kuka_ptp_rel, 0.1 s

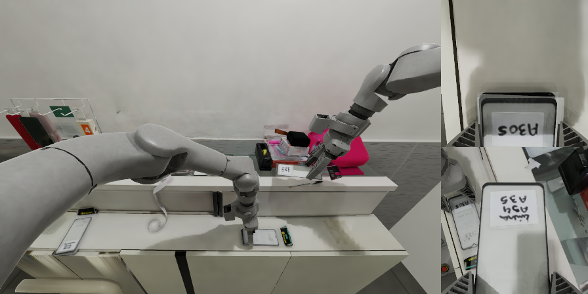R joints 93 -57 -156 -98 57 -30 56, 530 -317 133, 9 24 -97, 94 -34 0, 70. L joints -30 -3 121 -69 111 -47 19, 447 -111 -183, 0 -16 -99, 100 0 0, 70. Base. Camera 60 21 541, 84 0 -55, 1 -100 1

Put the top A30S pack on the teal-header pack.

R: GRIP(67.5)
L: PTP_REL {A1 0.00, A2 -0.01, A3 0.00, A4 0.00, A5 0.23, A6 0.13, A7 0.21}
L: GRIP(85.5)
